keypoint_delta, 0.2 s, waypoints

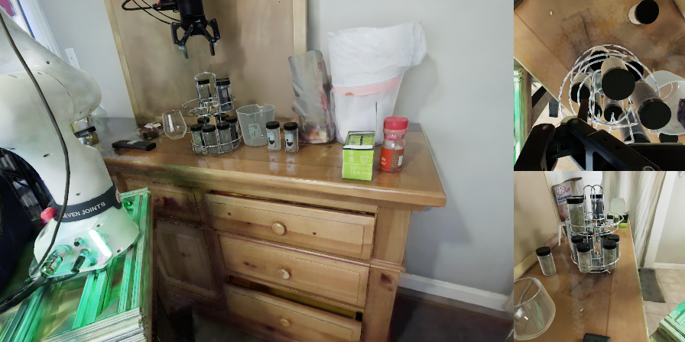R -190 35 932, 0 100 0, 89 0 45, 84. Camera 340, -5 45 89, 99 10 0

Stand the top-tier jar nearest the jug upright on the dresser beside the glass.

R496537496514500507486501493
